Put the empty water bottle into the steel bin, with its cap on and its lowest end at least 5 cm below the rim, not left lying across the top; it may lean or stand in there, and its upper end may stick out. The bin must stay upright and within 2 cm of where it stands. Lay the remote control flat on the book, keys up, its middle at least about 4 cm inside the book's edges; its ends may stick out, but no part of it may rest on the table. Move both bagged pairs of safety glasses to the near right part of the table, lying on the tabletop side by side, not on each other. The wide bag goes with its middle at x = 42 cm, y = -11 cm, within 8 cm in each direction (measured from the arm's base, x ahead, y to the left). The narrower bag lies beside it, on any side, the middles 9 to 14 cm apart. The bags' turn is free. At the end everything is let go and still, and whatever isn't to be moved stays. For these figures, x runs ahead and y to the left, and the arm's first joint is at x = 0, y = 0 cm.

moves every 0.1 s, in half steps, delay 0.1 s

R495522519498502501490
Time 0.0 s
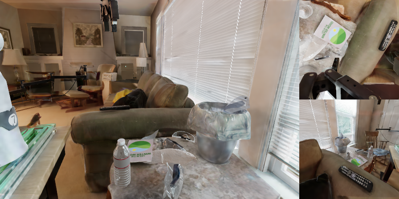C514 R458471418500598520445483582088e363408330

R490544542497504500490
R490544542497504500493
R488556554497506500500
R487558560498508501500
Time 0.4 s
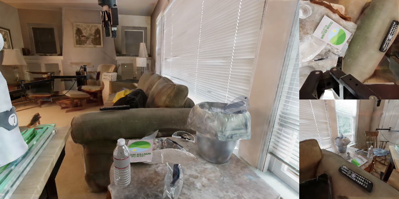C514 R457476422500598518445485582078e365407332

R485566567498510501500
R486550553500508503500
R486552555500508503500
R486554558500510503500
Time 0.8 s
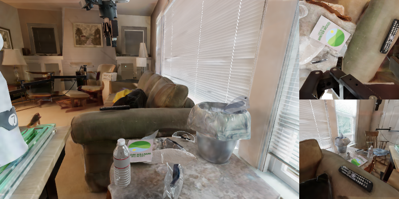C514 R455485429501599515447487584078e369406336

R484562568500510503500
R485548554500508503500
R486552555500508503500
R486554558498510501500
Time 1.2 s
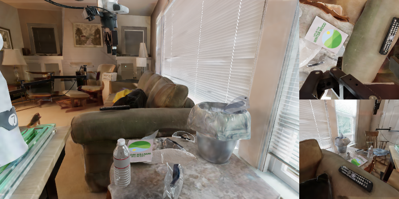C514 R453493437501599514450488586078e374404340

R485562567497510503500
R489548553498508501500
R493550555496508501500
R497550557496508501500
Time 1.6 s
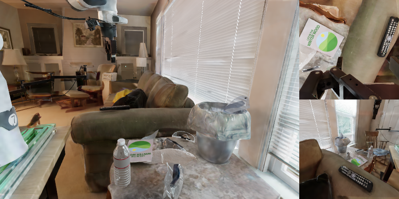C514 R450502445500599513453488587078e379403345

R497558565494508499500
R500544554496506498500
R499548558496508498500
R500550562496508501500
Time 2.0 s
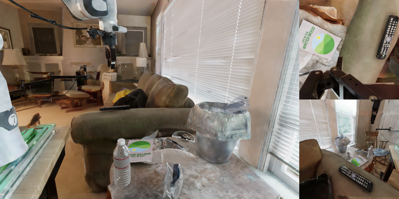C514 R448510452500599511455490589078e386403351

R498558569494508499500
R500546557496506501500
R500550560496508501500
R499552565497508500500
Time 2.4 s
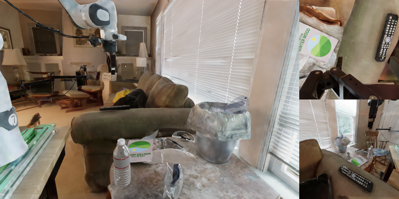C514 R446518460500600509458492590078e395404358

R496560573497510500500
R496546561498508501500
R493550563497506503500
R495554566496508501500
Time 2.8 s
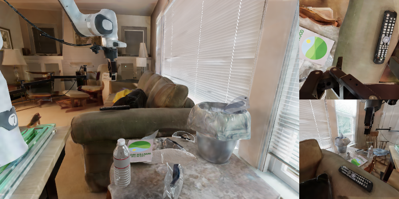C514 R444527467500600507461494592078e404407365

R494560575496508501500
R494548562497506500500
R497554565497508500500
R499556565497508500500
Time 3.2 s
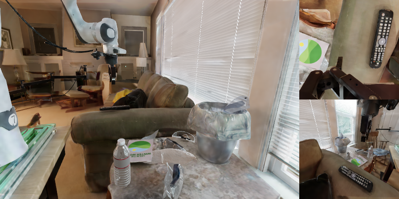C514 R442535475500600505463496593078e412411372

R499564574497510500500
R500550560497508500500
R500554562497508500500
R501550561496508498500
